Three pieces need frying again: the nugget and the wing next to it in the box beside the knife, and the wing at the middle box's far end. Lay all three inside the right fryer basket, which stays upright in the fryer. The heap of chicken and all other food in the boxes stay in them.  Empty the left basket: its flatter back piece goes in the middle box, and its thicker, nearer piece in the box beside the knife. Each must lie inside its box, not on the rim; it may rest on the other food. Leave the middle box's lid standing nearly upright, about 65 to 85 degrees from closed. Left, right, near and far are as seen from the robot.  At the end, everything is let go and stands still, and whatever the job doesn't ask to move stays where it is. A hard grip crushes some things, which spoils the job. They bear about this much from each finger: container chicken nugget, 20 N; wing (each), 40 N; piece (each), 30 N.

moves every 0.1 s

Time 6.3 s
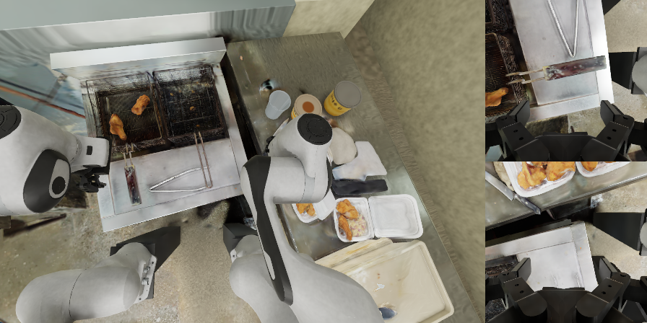C574 R546667287501600501503501400085e549583167 L419670278501600497508497400085e427583163

R509511494498498500460 L499503514500496500500
R517521488497496499460 L497507528500491499500
R531538478494494498460 L495512549499485498500
R542551471493492498460 L493518564497480497500
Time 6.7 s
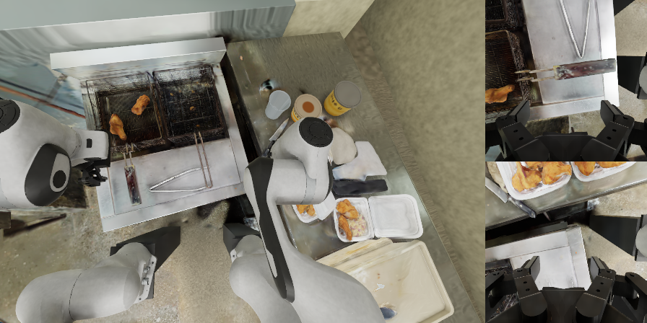C574 R551672284502600498506498400059e549583167 L418670284502600500515500401085e426581168

R549559467492490498460 L492523575495477497500
R552561466491488499460 L492526581494476497500
R553561468491488499460 L492527584494475497500
R553560470491489499463 L493527585494475497500
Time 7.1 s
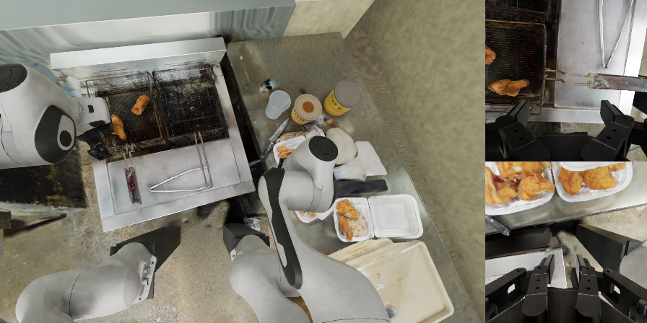C574 R566688274504599490516489402024e548582170 L416675304505600498537497407085e425575192

R556558472491490499472 L493526585495475497500
R558556474491490500481 L493525585495475497500
R559554476491490500490 L493526585495475497500
R560552478490490500500 L494527585495475497500
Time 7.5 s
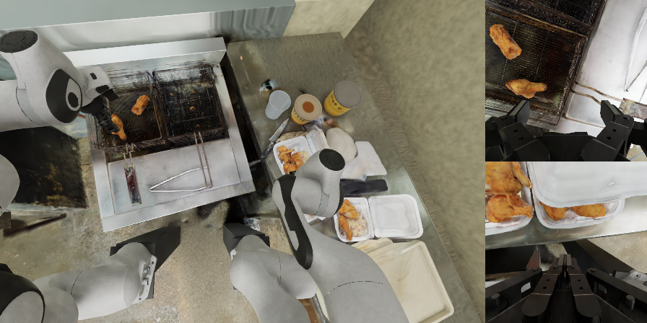C574 R583703267507598484524482405001e549579180 L413681326507600497558493419085e423577216

R554539485491491500500 L494531584495475496500
R548526491493493500500 L494534582495475496500
R540503500495495500499 L494539578494475496500
R534485506497497500499 L493543576493475496500
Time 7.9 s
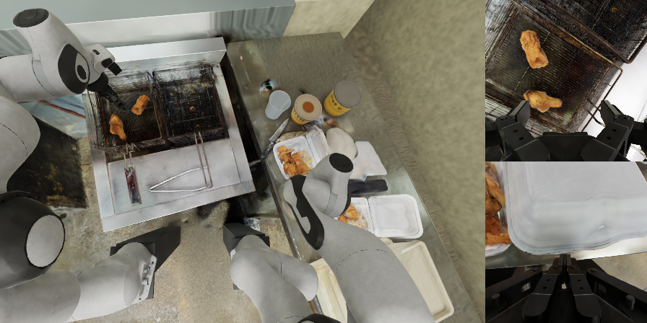C574 R596709264507597479529477407001e552576191 L411689348511599497576490435085e420585238

R531473508498498500499 L493547572493475496500
R528467506 L493549570493475497500
R528466505 L494545560494479497500
R528466505 L496540551494482497500
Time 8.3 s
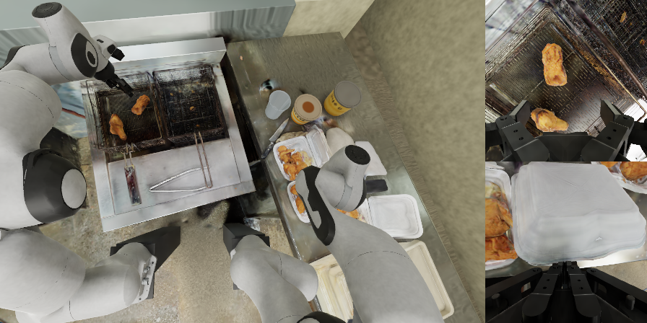C574 R605700267509597478530476408001e552576191 L409702365514599496588486455085e418598255

R529468505 L498530538495487498500
R529471505 L499521529496490498500
R531475506 L500513521497493499500
R532479508498500503499 L500508515497494499500
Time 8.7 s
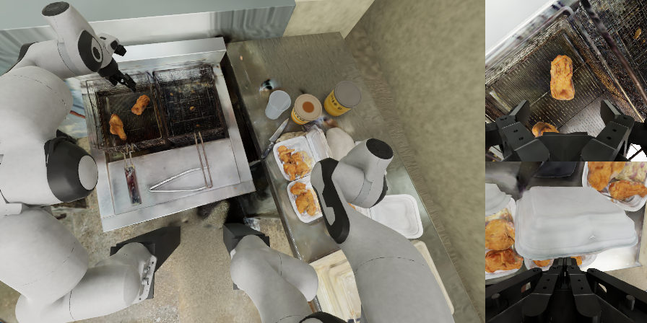C574 R614691270510597479530477407001e553576191 L408708373515599495591484463085e417607263

R534484509497500503499 L500505510497496499500
R536488510497500503499 L501505506498497499500
R531493509497500503499 L501505504498498499500
R526497507497500502499 L501505503498498499500
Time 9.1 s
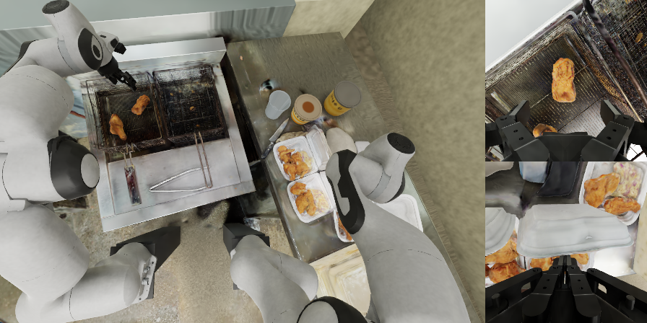C574 R624686273510597480530478407001e554575195 L408708374515599495592484464085e416609264

R518500504496500502499 L501505502498498499500
R511501502497500503499 L501505502498498499500
R506502501497500503499 L501505502
R503502499497500503499 L501503502
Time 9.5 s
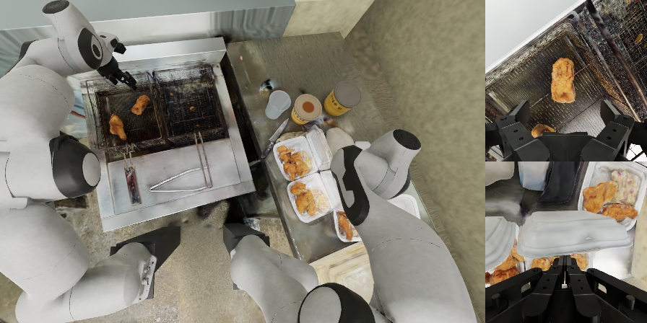C574 R627685274510597479530477408001e556575199 L408709374516598494592482466085e416610265

R492503496498500503540 L501502502
R481504494498500503540
R466506491498500503540
R453508489499500503540
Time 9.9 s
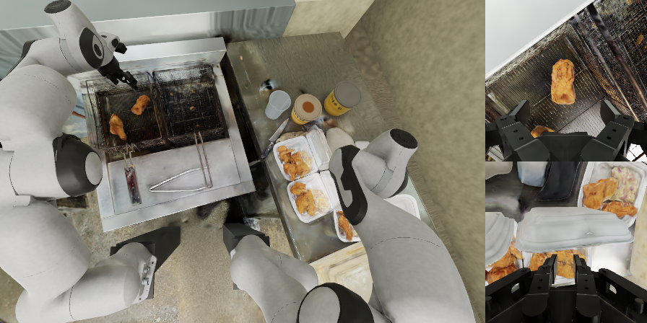C574 R624686273509597477531475408025e555575199 L409709375516598494592482466085e416611266

R451507489500501502540
R455505489500501501540
R464503490500501501540
R473502491500501501539
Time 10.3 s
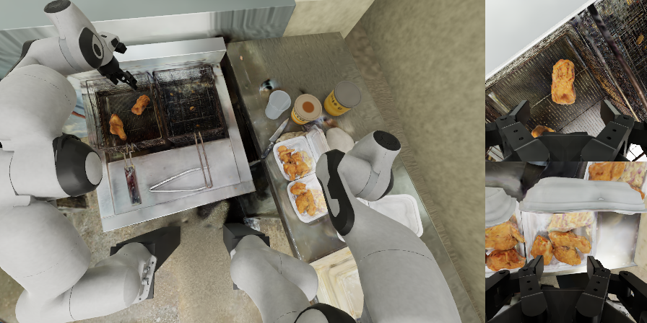C574 R614688272509597477532475409059e553576193 L408709375516598494592482466085e416611266

R480501492500502501530
R484501493500502501522
R487501494500502500514
R489501495499502500506
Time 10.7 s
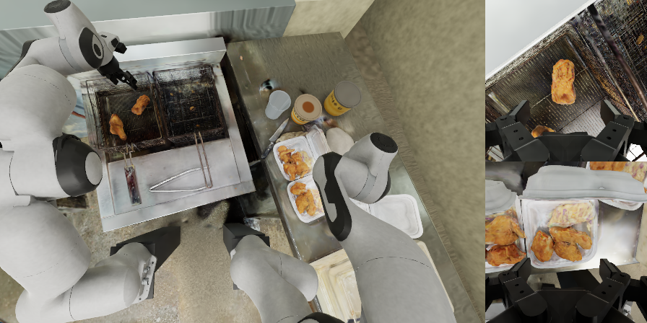C574 R611688271508597478532476408085e552576191 L408709375516598494592482466085e416611266

R490501495
R491501495
R492501495
R493500496
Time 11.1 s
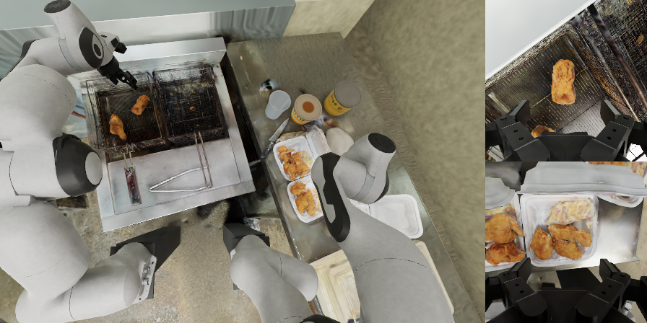C574 R610688270508597477531476408085e552576190 L408709375516598494592482466085e416611266

R495500497
R498499499
hold
hold
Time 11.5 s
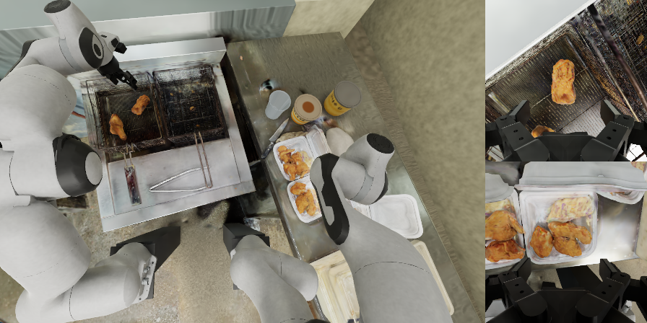C574 R609688270508597477530476408085e552576189 L408709375516598494592482466085e416611266

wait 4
R501501500500499500500e500500501
R500502501500497501500e500500501
R499503501500494502500e499500502
R498505502501490503500e498499503
R497507503501486505500e497499504
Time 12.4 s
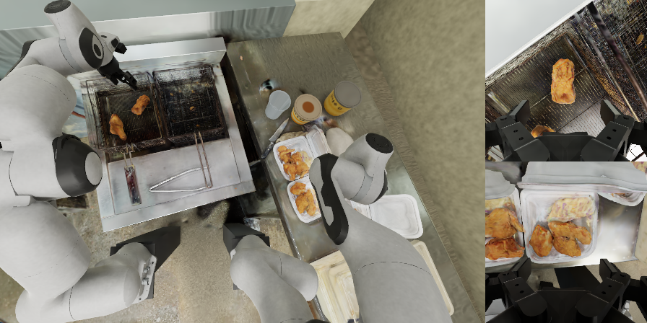C574 R608688270508597476535475410085e551576189 L409709375516598493592482466085e416611266

R497509505502482506500e496499506
R497511506503480507500e495499507
R496514507504478508500e495498509
R496515508504475509500e494498510
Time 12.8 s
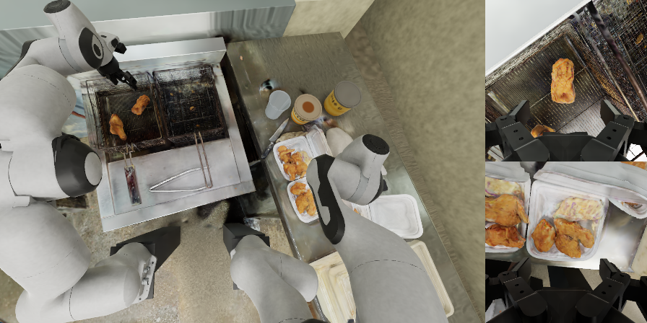C574 R607690271508597479553478418085e550576189 L409709375516598493592482466085e416611265

R496517508504473510500e494498512
R496518508505472510500e494498514
R497519508505470509500e495498515
R497520508505469509500e495498515
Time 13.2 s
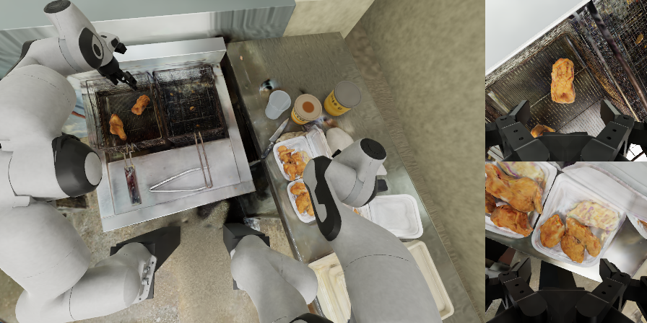C574 R605694272506598483575485436085e549576191 L409709375516598493592482466085e416611265

R497520508505468509500e496498516
R498520508505468508500e496498516
R499520507506467507500e496498516
R499520506506467507500e496498516
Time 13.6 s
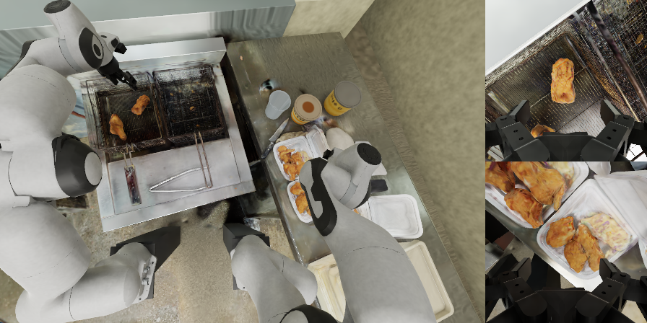C574 R603697274504599487591491459085e547575193 L409709375516598493592482466085e416611265

R500519505506468507500e497498516
R501519505506468506500e498498516
R502518505506469505500e499499516
R502518504505470504500e499499515
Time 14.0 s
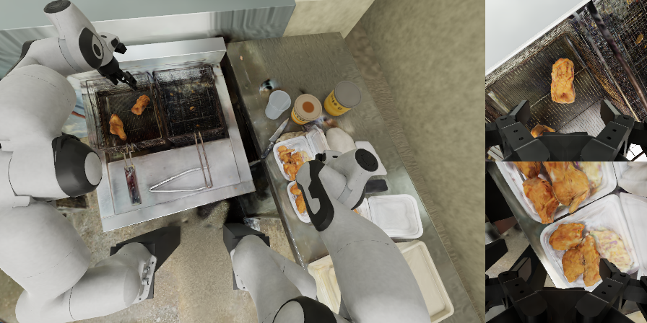C574 R602701274502600492599497490085e546575196 L409709375516598493592482466085e416611265

R502517503505472503500e500499515
R503517503505473503500e500499514
R503516502505475503500e501499514
R504515502505477502500e501499513
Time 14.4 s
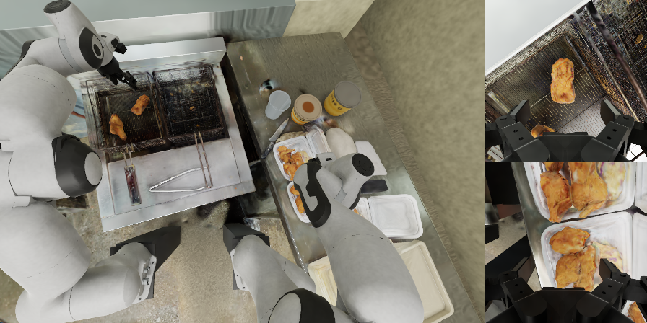C574 R602705274501600495598500521085e545575198 L409709375516598493592482466085e416611265

R505513502505480502500e501499512
R505512502505483501500e502499512
R505511502504486501500e502499511
R505509501504489501500e502500510
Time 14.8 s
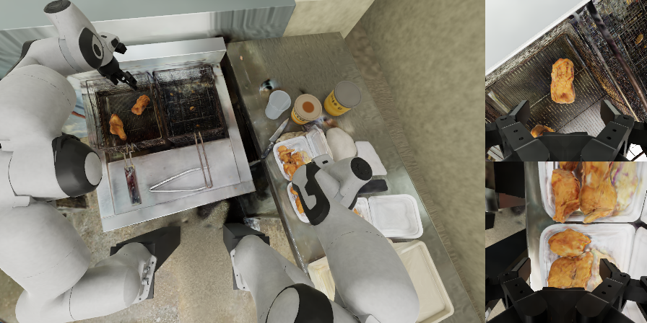C574 R602708274501600498593500536085e545575200 L409709375516598493592482466085e416611265

R504508502503492501500e503500509
R505506502503495501500e503500508
R505506503503497501500
R505505503503498501500
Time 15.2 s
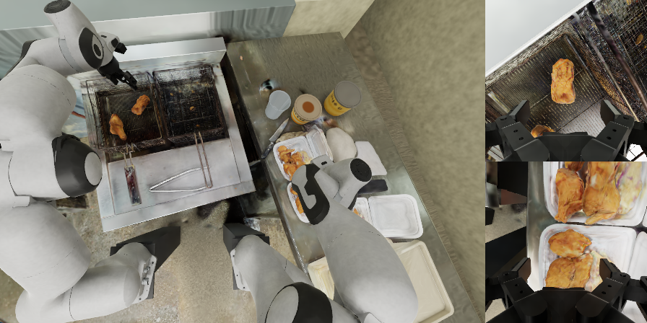C574 R602708274501600499591500541085e545575200 L409709375516598494592482466085e416611265

R505505502
R504505501
R503504501
R501502501
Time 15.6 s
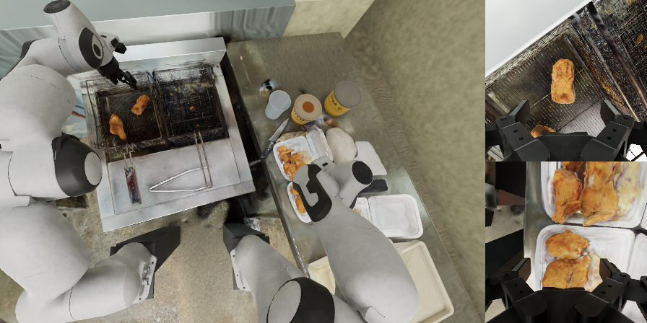C574 R603709274500600500591500542085e545575202 L409709375516598494592482466085e416611265

hold
hold
hold
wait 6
L502514498501499503483
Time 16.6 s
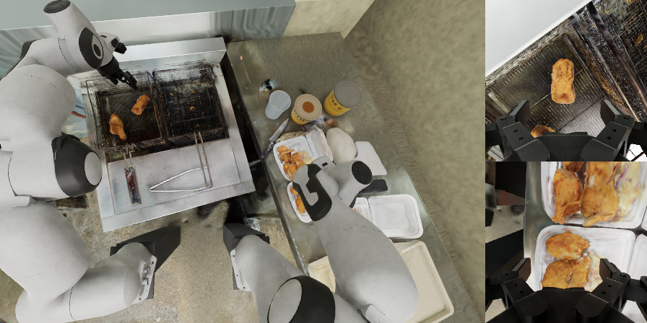C574 R603710274500600501591500542085e546575202 L409709375516598494592482466085e416611265

L504529496502499506483
L507551492503499510486
L509566488503498514500
L508566488503498514500
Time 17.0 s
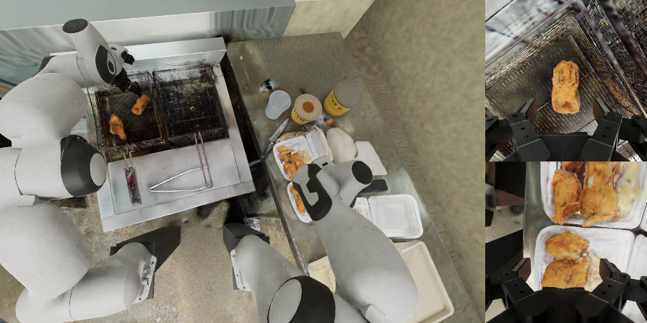C574 R603710275500600501591500542085e546575202 L410720374511599498593488465068e418611266

L505560490502498513500
L500548494501498509500
L496539498501498507500
L493530502501498505500
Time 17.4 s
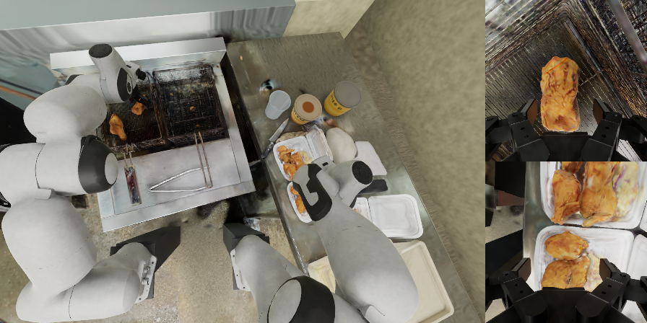C574 R603709275500600501591499542085e545575202 L413738371504600500594496465068e422615269

L492524503500498505500
L493518504500498504500
L495513504500498504500
L495508505500498504485
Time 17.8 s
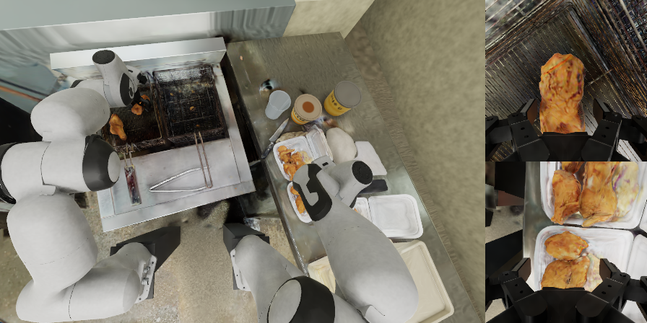C574 R603709275500600501591499542085e545575202 L413743370503600500594497466066e422618270

L496505506500498504485
L496503506500498504488
L496503506500498504500
L496503506500498504500
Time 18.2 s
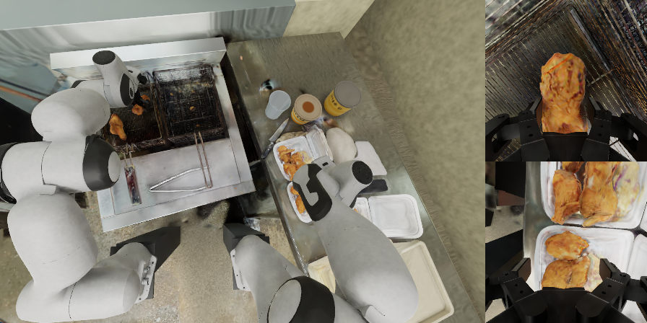C574 R603709275500600501591500542085e545575202 L413743370503600500594497466053e422618270

L496503506500498504500
L497503506500499503500
L498503505
L498502503
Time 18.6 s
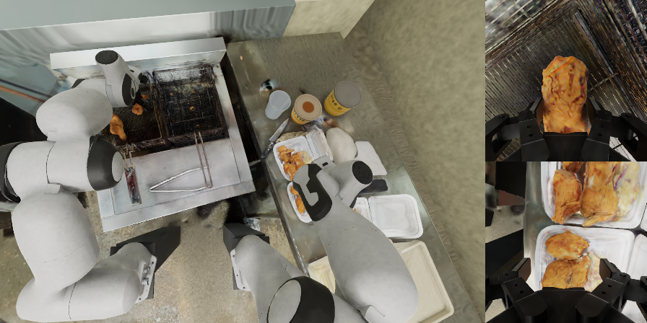C574 R603709275500600501591500542085e545575202 L412744371500600500594499467053e423619271

L498501502
hold
L499499499500510500500
L500499498500521500500
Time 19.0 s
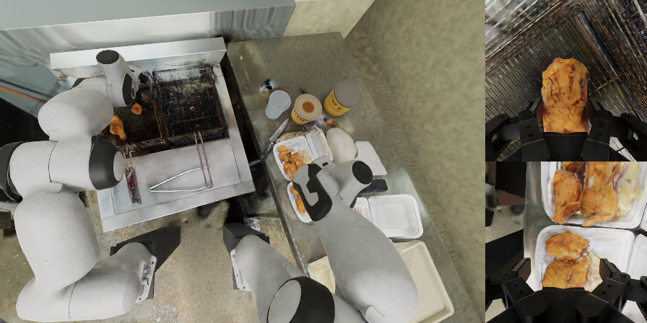C574 R603709275500600501591500542085e545575202 L411744372499600500593501464053e423620271

L501499498499530499500
L502498498499535498500
L502498498499537497500
L502498497499537497500
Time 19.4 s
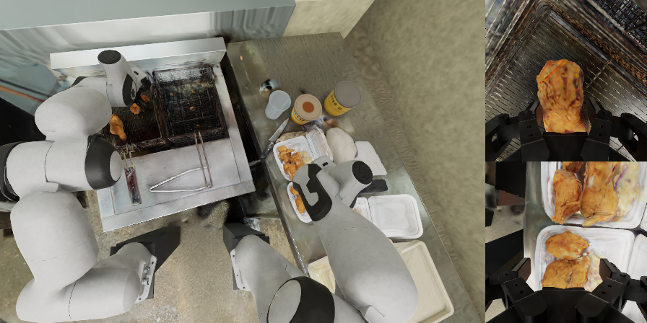C574 R603709275500600501591500542085e545575202 L411744372498600500577502436053e422620271

L502498497499537497500
L503497497499538497500
L504497495499538497500
L505496494499538497500
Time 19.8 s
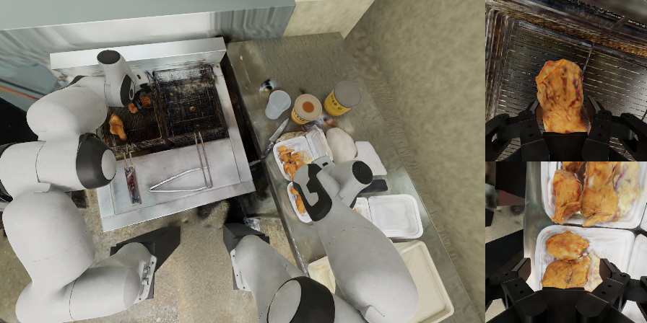C574 R603709275500600501591500542085e545575202 L410744372497600500549501413053e419620271

L506496492499538497500
L506496489499538497500
L508496480499531497500
L509495470499523497500
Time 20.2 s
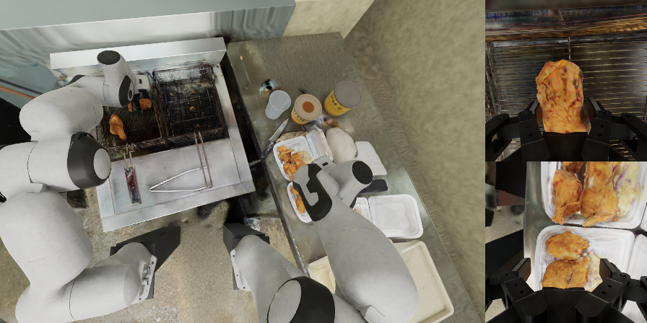C574 R603709275500600501591500542085e545575202 L411745371498600500519500402053e416619271

L511494462500516497500
L512492455500512497500
L513492450499511497500
L513491448499510498500
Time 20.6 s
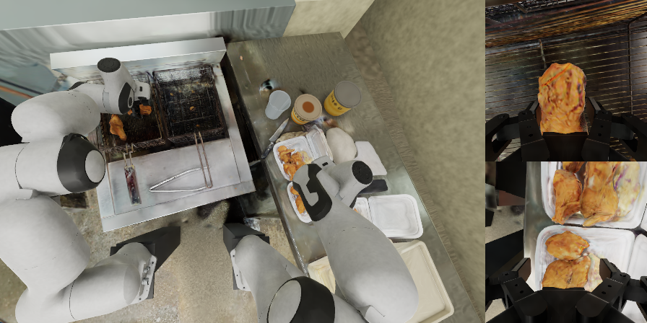C574 R603709275500600501591500542085e545575202 L412745364498600500509501400053e416615268

L512491453499509498500
L511491458499508498500
L509491466499506498500
L507491472500505498500
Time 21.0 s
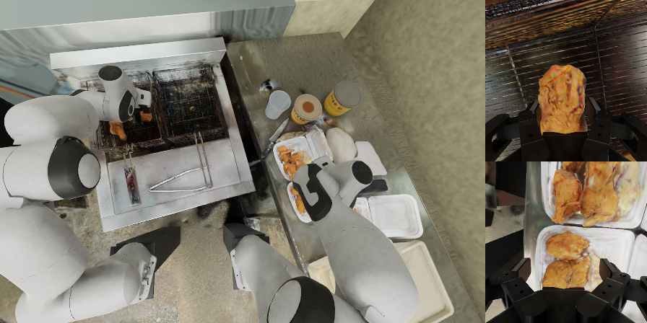C574 R603709275500600501591500542085e545575202 L414745357498600499505499400053e416610265

L506491478500505498513
L505491482501504498513
L504491485501504498511
L504491487501504498500
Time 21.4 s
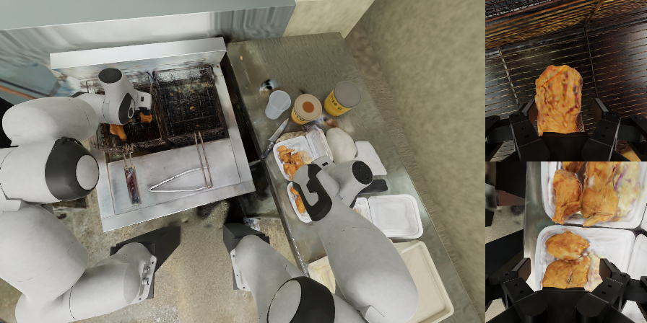C574 R603709275500600501591500542085e545575202 L414745355498600499505499400066e416609264

L504491488500504498500
L505491488500504498500
L504492488500503498500
L502495489
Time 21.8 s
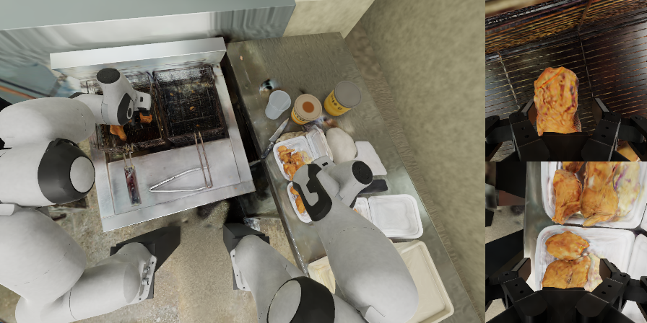C574 R603709275500600501591500542085e545575202 L415743354499600500502500400066e415607263

L501499492
L501501495
L501503498
L502488501
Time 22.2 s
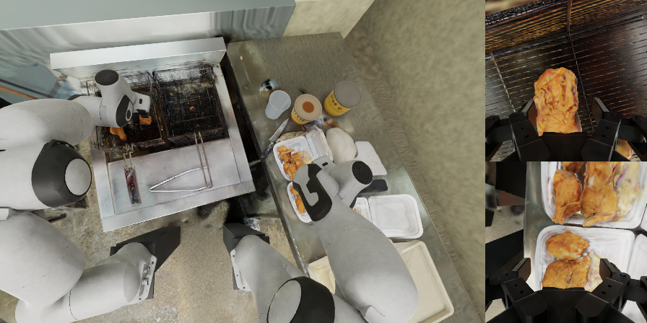C574 R603709275500600501591500542085e545575202 L415742351500600500501500400066e415605261

L501473502
L500450502
L500432500
L499420497
